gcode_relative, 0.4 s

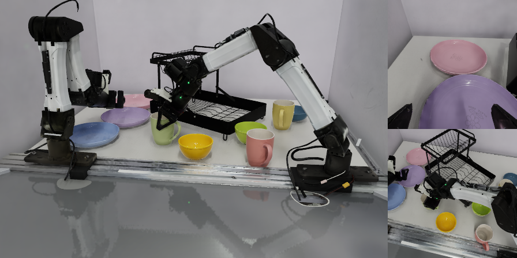R 211 124 76, 6 57 -82, -99 11 1, 81. L 384 371 96, 94 -4 -32, -4 -100 2, 95. Camera -853 -112 498, 92 11 -38, 12 -99 0

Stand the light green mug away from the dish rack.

T1 G91 G1 X-1.3 Y-0.3 Z37.2 A-0.1 B0.0 C0.4 S39.7
